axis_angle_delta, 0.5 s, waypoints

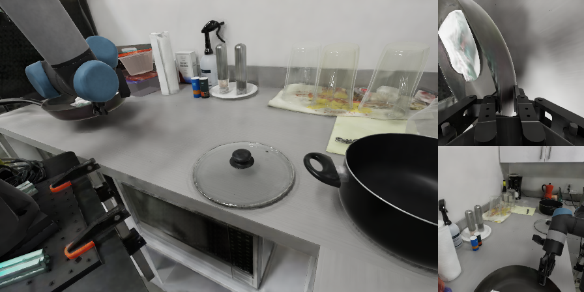R 405 265 91, 15 72 -68, -36 -60 -71, 10. Camera 0 -468 350, 72 44 -54, 47 -88 -9

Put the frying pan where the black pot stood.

position: 0.6 -20.1 -0.6; rotation: 0.00 0.04 -1.00 15.5; gripper: 0.0
